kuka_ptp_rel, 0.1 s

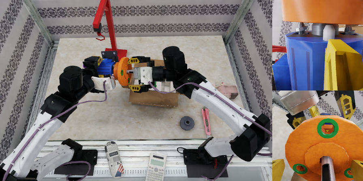R joints 39 78 72 -14 -38 -53, 253 34 336, 19 94 -28, 79 3 62, 81. L joints -25 52 56 -25 1 70, 284 150 320, 82 -45 -35, -46 -14 -88, 86. Camera -169 3 956, 49 2 -87, 0 -100 -2

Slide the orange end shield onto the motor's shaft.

R: PTP_REL {A1 -0.01, A2 -0.03, A3 0.08, A4 -0.18, A5 0.05, A6 -0.09}
R: GRIP(81.8)
L: GRIP(45.7)
